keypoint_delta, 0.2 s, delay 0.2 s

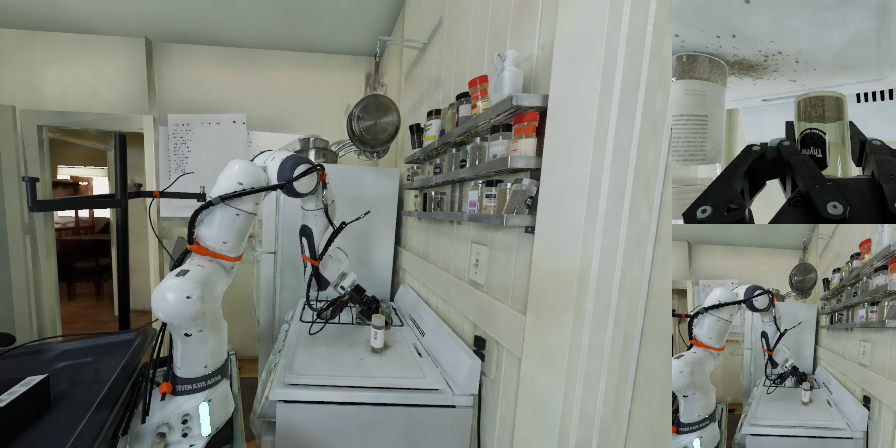R 206 403 777, 79 49 -37, 43 0 91, 44. Camera 506, 0 8 100, 100 -5 0

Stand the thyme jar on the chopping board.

R499530500516503537482503465
